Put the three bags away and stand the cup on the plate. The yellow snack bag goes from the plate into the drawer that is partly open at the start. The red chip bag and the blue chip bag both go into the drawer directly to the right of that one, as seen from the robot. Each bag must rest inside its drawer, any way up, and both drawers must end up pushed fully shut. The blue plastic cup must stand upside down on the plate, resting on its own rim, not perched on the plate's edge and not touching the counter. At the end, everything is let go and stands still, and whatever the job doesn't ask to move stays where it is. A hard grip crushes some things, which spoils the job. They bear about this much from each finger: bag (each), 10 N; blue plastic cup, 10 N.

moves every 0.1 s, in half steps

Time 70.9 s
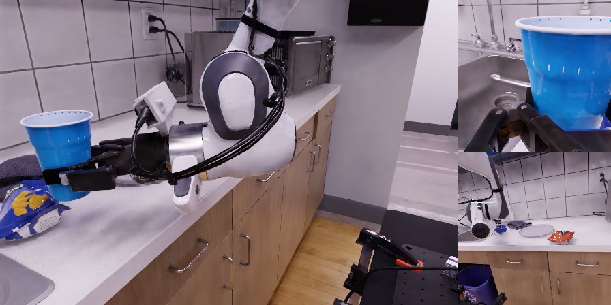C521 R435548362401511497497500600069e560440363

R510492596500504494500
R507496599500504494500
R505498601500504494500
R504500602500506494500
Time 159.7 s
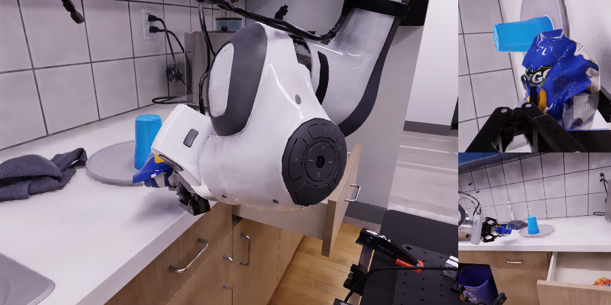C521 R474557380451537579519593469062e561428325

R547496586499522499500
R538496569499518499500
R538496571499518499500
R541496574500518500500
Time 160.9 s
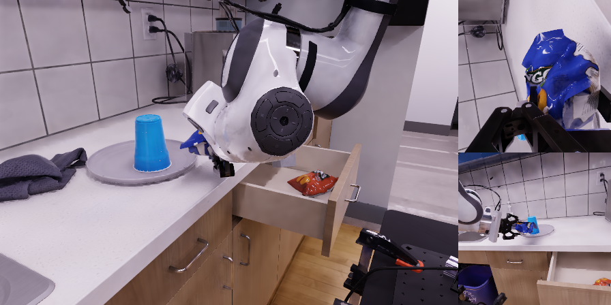C521 R491555411474537589510593464062e562428332

R545510587500522497500
R536512571500516497500
R540514573500518497500
R544514574499520499500
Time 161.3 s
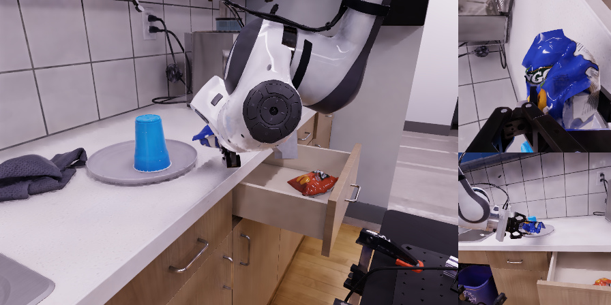C521 R497555421483537591506593463062e561429335

R552514583499522499500
R540512567499518499500
R550514563497518497500
R560516559494520497500
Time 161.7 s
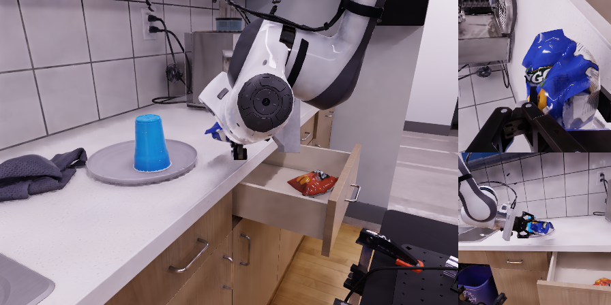C521 R503555429490538592503592462062e560429337

R575516564493524498500
R560514551494520497500
R567514544493520498500
R576516535490520498500
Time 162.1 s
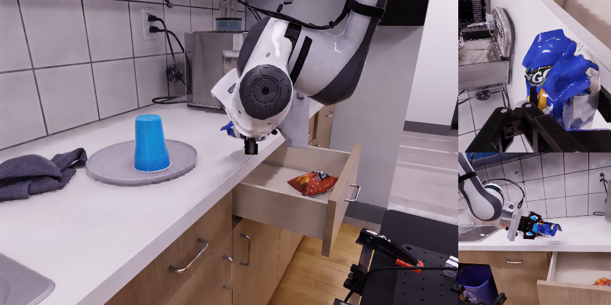C521 R513556437501542591498591458062e562429340

R590516535487524498500
R574512528490518498500
R580510525489518500500
R586508523487520501500
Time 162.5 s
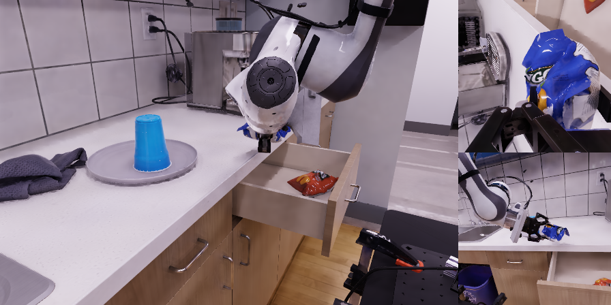C521 R523558441509547588493588453062e563429342

R601506522486524500500
R583502514489518500500
R587504513487518501495
R592506511487520501495
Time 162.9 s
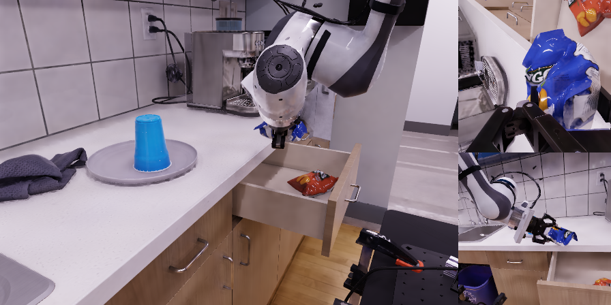C521 R534559445517552583488585449059e566429344

R604510513484524501500
R585508510489518500500
R572528514483514503500
R560550519477510505500
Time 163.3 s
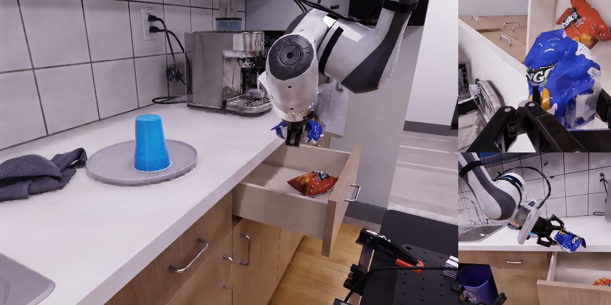C521 R544562447523559578482581444057e569428346

R559568526472510505500
R550584540472508505500
R539598546470506504500
R529610547470504504500
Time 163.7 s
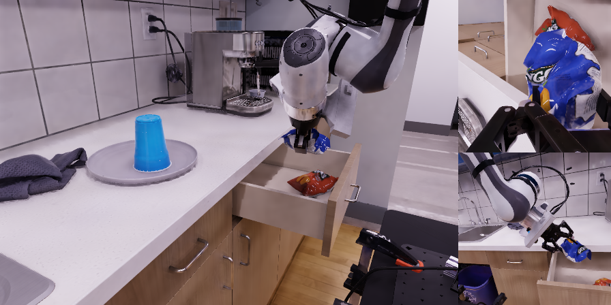C521 R550570451521571567475570433057e567431353

R521592539479502501500
R518596536480502500500
R515602536479500501500
R515610536476500504500
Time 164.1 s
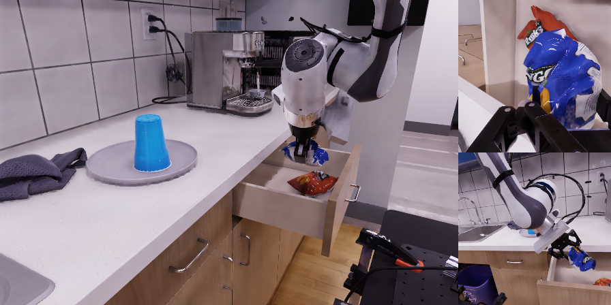C521 R551581455519578559473562426057e560439361

R516592529480500502500
R512590521486502500500
R505586514493502498500
R498582507
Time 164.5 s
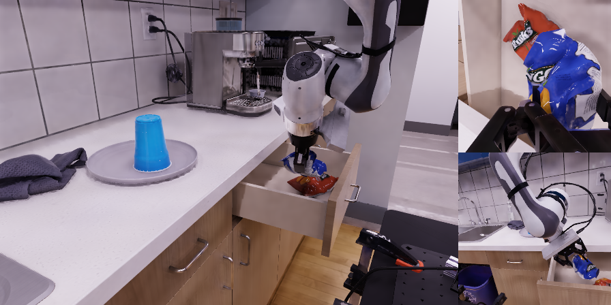C521 R551590459518582554473557423057e556446369

R499578504496502499500
R504570504
R510556504
R511550503
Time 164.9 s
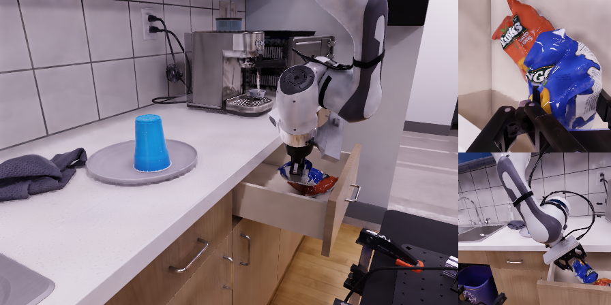C521 R550597459519582554474557422057e553451372

R511544500
R510544499
R510544499
R510546499
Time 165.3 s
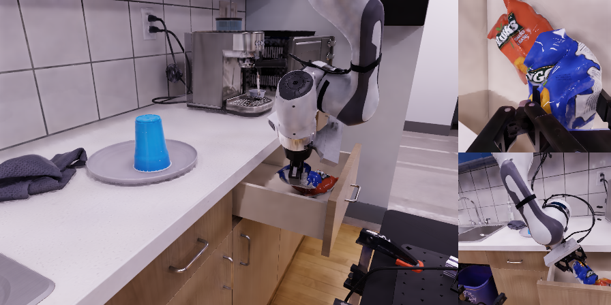C521 R549599460519582554474557422057e552453373

R511544497
R513538499499504501519
R514532497499504501519
R514526497499504501516
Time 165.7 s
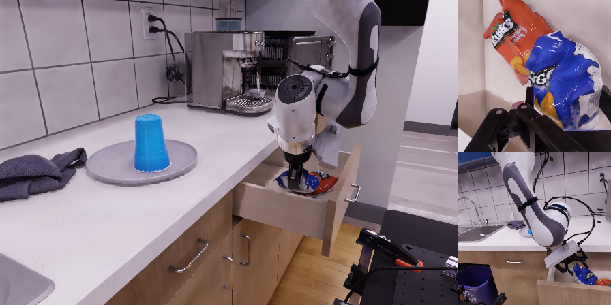C521 R549601460519582553474557422073e552455374

R514524495499504501508
R514524495
R513522496
R510516499
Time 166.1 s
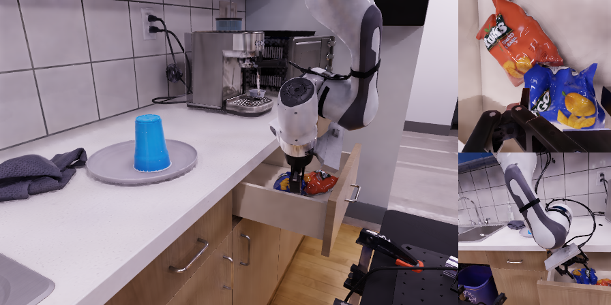C521 R550603460519583552473556421077e553456376

R504508501
hold
hold
hold
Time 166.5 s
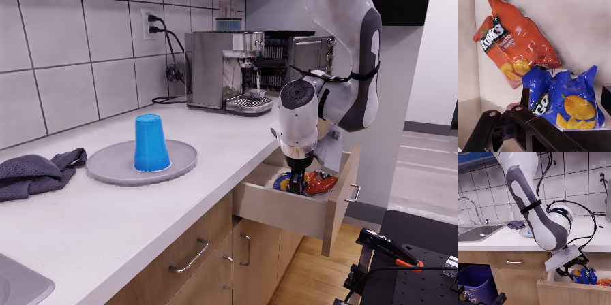C521 R551605460519583552472555421077e553457377

hold
hold
hold
hold
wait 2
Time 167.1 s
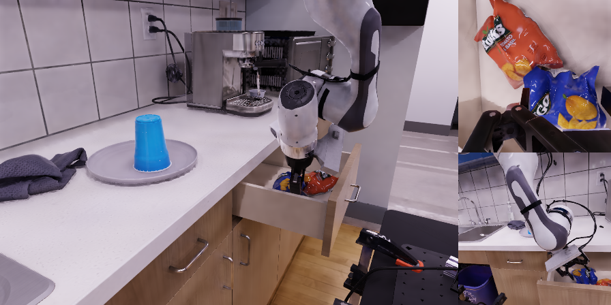C521 R551604460519583552473556422077e553457377

hold
hold
R499498496
R499498496
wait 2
R503498497
R503498497
R503498497
hold
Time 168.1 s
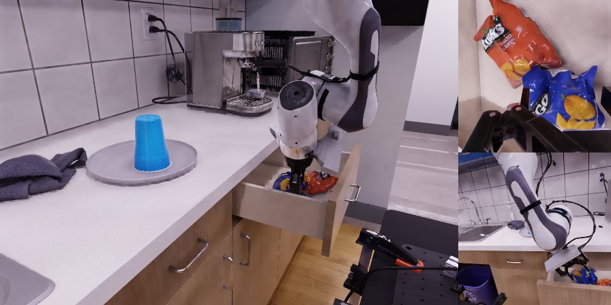C521 R551605460519583552473556422077e552457376

hold
hold
hold
hold
R497484491
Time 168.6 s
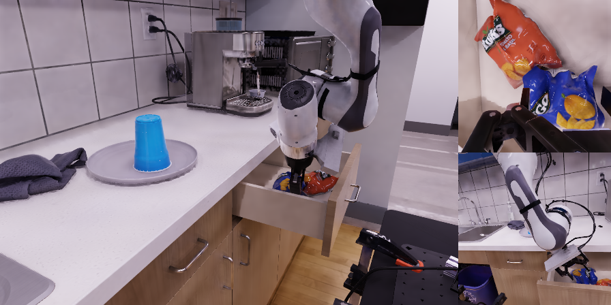C521 R551604459519583553473556422077e553456376

R495470483
R493442473496502501500
R495420469490504504500
R498402469483508505500
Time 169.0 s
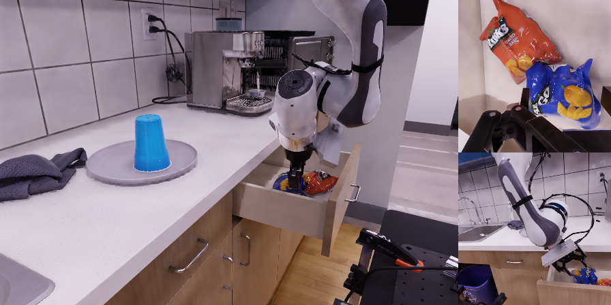C521 R549598457520584551470555422077e555451372

R500416472483506505500
R505406470479506510500
R509430478481502507500
R512414478477506508500
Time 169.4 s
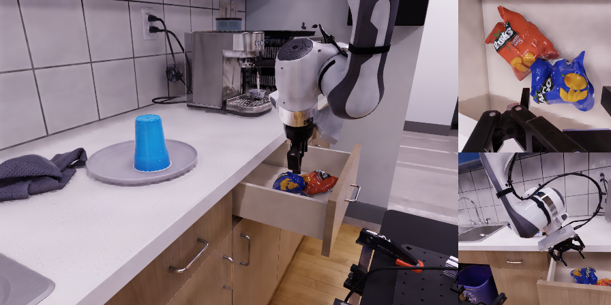C521 R549586454519588543464547419077e563440366

R510398476476508509500
R507416482480504508500
R504440487489500505500
R506470492494498503500
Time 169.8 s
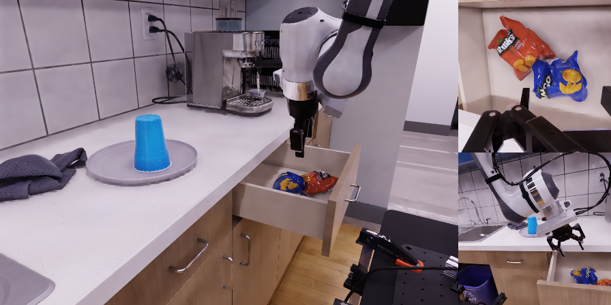C521 R550575451518592535460539417077e574433360

R503492497
hold
R500502508
R500500511
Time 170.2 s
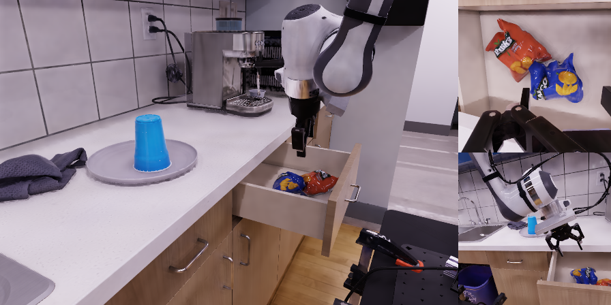C521 R550574450517592534460538417077e575432359

R500500511
R497500511
R494500508
R494500508
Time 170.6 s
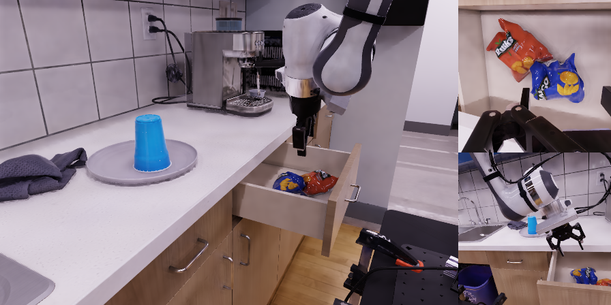C521 R550574451517593534460538416077e575432360

R496502504
R497504503
R499504501
R499504501
R499504501
